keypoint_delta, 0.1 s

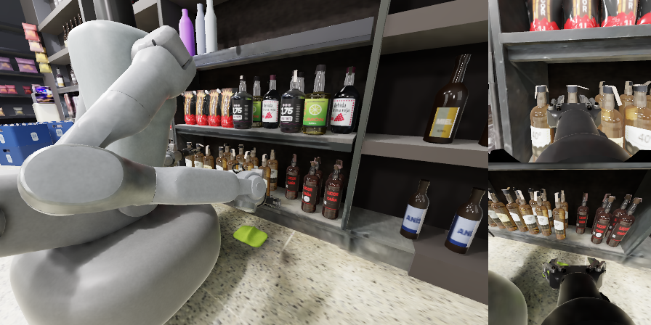R 89 390 688, 27 59 76, 95 -3 -32, 97. L -322 286 1280, 48 -2 87, 88 0 -48, 48. Camera 517, 0 29 96, 100 0 0

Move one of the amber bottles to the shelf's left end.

L504501503462500521536500480
